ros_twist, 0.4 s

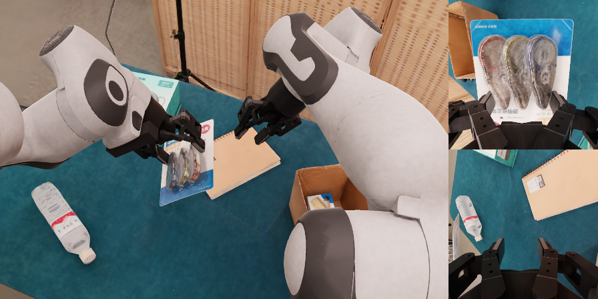R 587 90 228, -30 47 -83, 48 -68 -56, 45. L 470 186 252, 21 -48 -85, -37 77 -52, 71. Camera -1 -119 1001, 55 25 -80, 42 -91 0

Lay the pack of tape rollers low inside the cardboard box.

right_twist: {linear: {x: -0.036, y: 0.002, z: 0.119}, angular: {x: 0.50, y: 0.39, z: -0.26}}
right_gripper: {position: 0.045}
left_twist: {linear: {x: -0.001, y: 0.002, z: 0.001}, angular: {x: 0.00, y: 0.00, z: 0.00}}
left_gripper: {position: 0.030}
